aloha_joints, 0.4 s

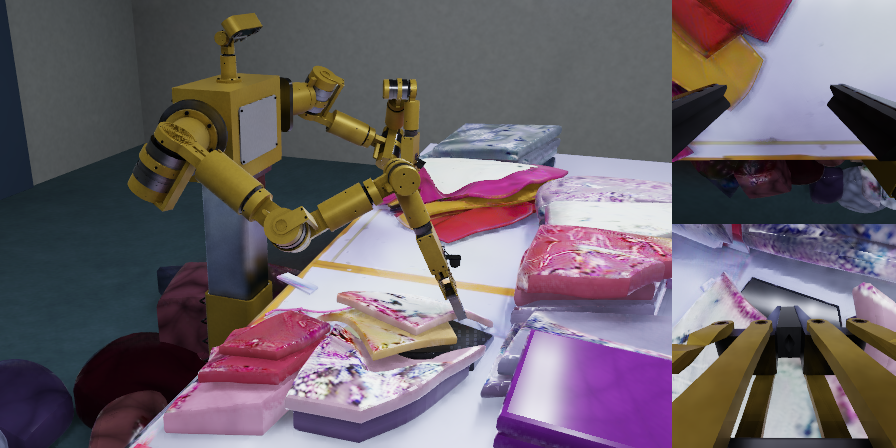R joints -33 70 67 -67 28 93 11, 661 -232 110, 40 12 -91, 27 -96 -1, 0. L joints 34 50 -62 -115 -77 136 -69, 345 490 134, 0 2 -100, -1 -100 -2, 91. Camera 903 -1735 877, -32 88 -34, 94 35 0
[0.594, 0.867, -1.084, -2.003, -1.341, 2.375, -1.205, 1.00, -0.569, 1.216, 1.168, -1.177, 0.487, 1.629, 0.200, 0.00]

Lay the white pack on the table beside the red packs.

[0.594, 0.867, -1.084, -2.003, -1.341, 2.375, -1.205, 1.00, -0.580, 1.213, 1.157, -1.239, 0.494, 1.684, 0.237, 0.00]
